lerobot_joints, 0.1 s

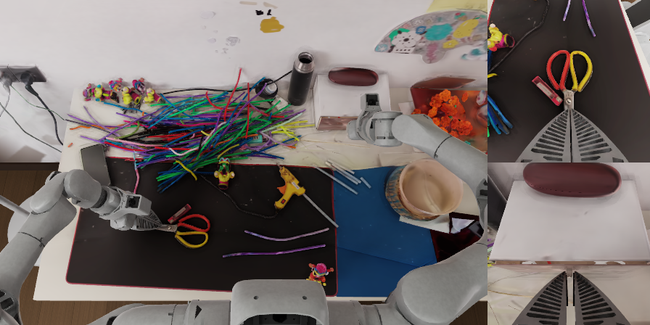R joints 28 -62 -101 -95 117 -31 -37, 622 -299 45, 47 0 -89, 1 -100 0, 10. L joints 87 80 -16 -108 -12 2 -70, 307 312 41, -4 -42 -90, -99 10 0, 0. Camera -15 40 1256, 39 1 -92, 0 -100 -1
{"right_j1.pos": 27.8, "right_j2.pos": -61.8, "right_j3.pos": -101.4, "right_j4.pos": -94.6, "right_j5.pos": 117.1, "right_j6.pos": -30.5, "right_j7.pos": -37.4, "right_grip.pos": 8, "left_j1.pos": 87.2, "left_j2.pos": 80.0, "left_j3.pos": -16.4, "left_j4.pos": -108.4, "left_j5.pos": -12.2, "left_j6.pos": 1.8, "left_j7.pos": -69.9, "left_grip.pos": 0}

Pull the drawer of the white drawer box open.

{"right_j1.pos": 27.2, "right_j2.pos": -66.8, "right_j3.pos": -101.9, "right_j4.pos": -102.1, "right_j5.pos": 117.0, "right_j6.pos": -28.4, "right_j7.pos": -39.9, "right_grip.pos": 2, "left_j1.pos": 87.2, "left_j2.pos": 80.0, "left_j3.pos": -16.4, "left_j4.pos": -108.4, "left_j5.pos": -12.2, "left_j6.pos": 1.8, "left_j7.pos": -69.9, "left_grip.pos": 0}
